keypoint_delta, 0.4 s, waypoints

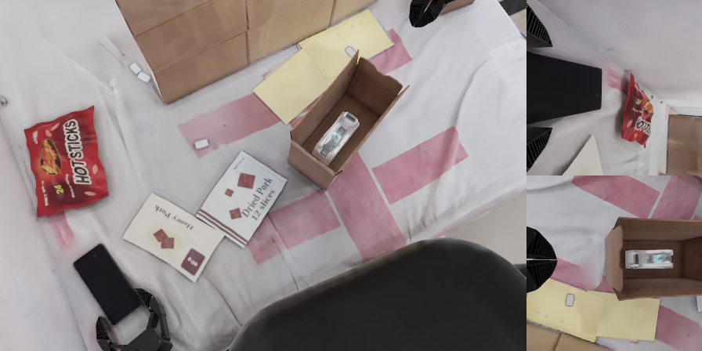R 283 740 472, -16 97 -20, -78 0 63, 0. L -293 966 -29, -60 31 74, 78 0 63, 82. Camera 976, 0 97 24, 100 0 0

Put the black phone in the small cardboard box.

R500500500500500500500500500 L500500500495500496505500504
